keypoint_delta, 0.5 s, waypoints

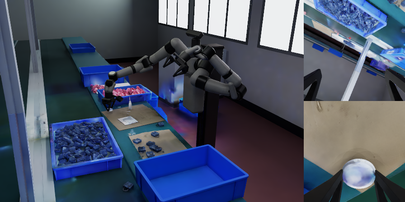R -313 783 1980, 0 100 1, -37 1 -93, 43. L 100 391 1576, -75 61 -26, 58 41 -70, 89. Camera 817, 0 34 94, 100 0 0

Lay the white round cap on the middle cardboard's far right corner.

R500514498505501516493501483 L500500500497498503503502497
